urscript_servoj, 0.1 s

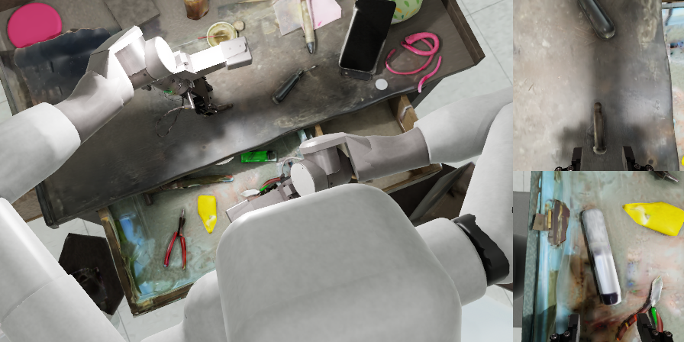R joints 43 47 -93 -124 21 58 21, 176 -37 7, -4 33 -94, 100 6 -2, 55. L joints -91 20 117 -81 -54 32 -39, 435 -4 86, -3 -34 -94, -100 8 0, 40. Camera 65 40 1050, 20 -8 -98, -37 -93 0
servoj([0.7473, 0.8124, -1.6279, -2.1673, 0.3600, 1.0103, 0.3717]) # right
rq_move(54) # right
servoj([-1.5900, 0.3559, 2.0393, -1.4154, -0.9379, 0.5634, -0.6796]) # left
rq_move(111) # left

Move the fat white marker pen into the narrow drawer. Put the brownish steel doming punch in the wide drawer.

servoj([0.8388, 0.6213, -1.7216, -2.0534, 0.2996, 0.9689, 0.4686]) # right
rq_move(58) # right
servoj([-1.5884, 0.3554, 2.0383, -1.4153, -0.9357, 0.5618, -0.6790]) # left
rq_move(110) # left
